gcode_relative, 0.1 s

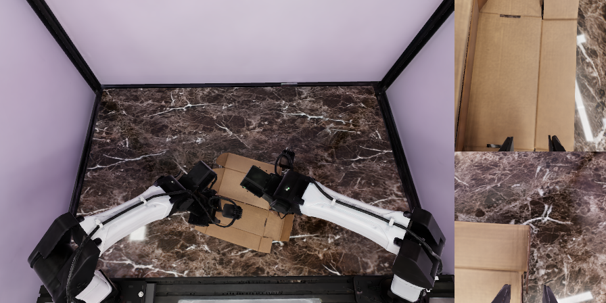R 300 -95 115, 50 -17 -85, -30 -95 1, 27. L 212 91 71, -12 -48 -87, -97 22 2, 26. Camera 40 58 908, 42 0 -91, -1 -100 -1

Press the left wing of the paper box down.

T1 G91 G1 X-6.5 Y2.5 Z-3.6 A-0.2 B0.2 C-0.1 S27.9
T2 G91 G1 X0.0 Y0.0 Z0.0 A0.0 B0.0 C0.0 S25.9
